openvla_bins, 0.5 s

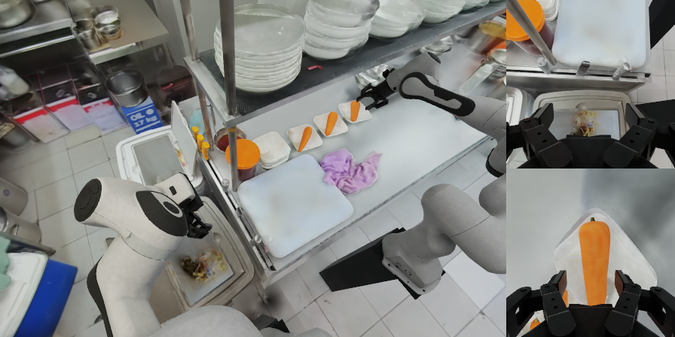R 564 -333 1195, -47 33 82, 80 56 24, 59. L -148 129 662, 34 25 91, 55 73 -41, 85. Camera 946, 2 -51 -86

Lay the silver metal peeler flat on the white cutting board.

141 164 63 127 128 127 247 88 46 173 187 208 83 255
